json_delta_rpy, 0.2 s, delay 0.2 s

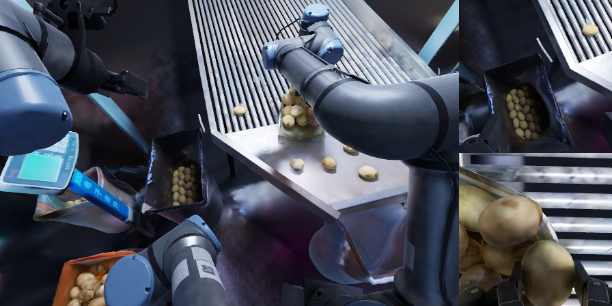R 774 -122 78, 0 0 -100, 93 38 0, 46. L 370 306 418, 46 -2 -89, -1 -100 2, 87. Camera 67 -1 755, 47 14 -87, 16 -98 -7

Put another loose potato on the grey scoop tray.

{"right": {"position": {"x": 0.2, "y": 0.0, "z": 0.4}, "rotation": {"roll": 0.1, "pitch": 0.1, "yaw": 0.0}, "grip": 0.67}}
